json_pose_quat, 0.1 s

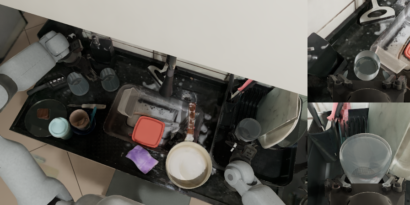R 535 -340 65, 74 -11 -66, -14 -99 1, 89. L 573 377 147, 27 -33 -91, -76 -65 0, 88. Camera 127 -51 1164, 35 13 -93, 34 -94 0
{"right": {"position": [0.535, -0.340, 0.065], "rotation": [0.030, 0.910, -0.061, 0.409], "gripper": 0.089}, "left": {"position": [0.573, 0.377, 0.147], "rotation": [0.093, 0.886, -0.410, 0.196], "gripper": 0.088}}

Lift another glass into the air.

{"left": {"position": [0.573, 0.368, 0.147], "rotation": [0.093, 0.886, -0.409, 0.198], "gripper": 0.089}}
